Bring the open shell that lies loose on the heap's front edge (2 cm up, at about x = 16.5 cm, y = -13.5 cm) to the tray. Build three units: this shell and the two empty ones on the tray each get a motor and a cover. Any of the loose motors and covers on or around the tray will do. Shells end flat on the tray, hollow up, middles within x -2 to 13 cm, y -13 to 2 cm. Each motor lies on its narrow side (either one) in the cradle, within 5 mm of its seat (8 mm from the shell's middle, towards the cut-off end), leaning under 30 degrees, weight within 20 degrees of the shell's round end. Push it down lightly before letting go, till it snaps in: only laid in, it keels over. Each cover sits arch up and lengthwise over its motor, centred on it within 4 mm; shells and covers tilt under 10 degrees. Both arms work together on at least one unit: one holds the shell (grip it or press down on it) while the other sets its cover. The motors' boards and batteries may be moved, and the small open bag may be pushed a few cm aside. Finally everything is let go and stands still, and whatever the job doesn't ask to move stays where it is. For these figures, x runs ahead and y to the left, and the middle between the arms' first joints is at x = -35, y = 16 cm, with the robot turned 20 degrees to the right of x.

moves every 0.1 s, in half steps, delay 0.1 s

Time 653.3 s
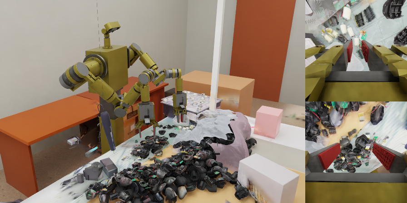C520 R493686606505600502400505492072e450655633 L549706702505599488409499458021e523636782

R556504603504556499500 Le489512493
R558504602504556499500
R559512600506554500500
R562518597506552500500
R567528591506548498500
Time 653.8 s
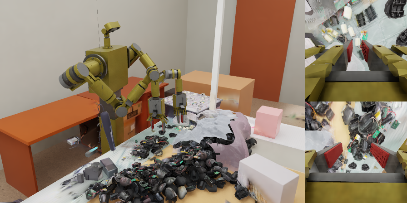C520 R510689634508600504412505548066e451655633 L549707702506599487409500458021e522639782

R568534588504544499500
R569536586504544501500e525470487
R570538583506542500500e531462485
R566540578506542498500
R564544577504542501500
